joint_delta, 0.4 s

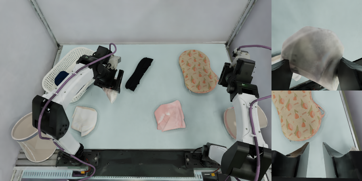R joints -15 67 59 -29 0 0, 332 -391 217, 78 -19 -60, -24 -97 0, 28. L joints -23 95 84 -59 8 -5, 309 149 165, 27 -26 -93, -35 -92 16, 76. Camera -174 1 963, 51 3 -86, 2 -100 -2

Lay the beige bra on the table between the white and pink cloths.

R500500500500500500499 L411466415527541567461
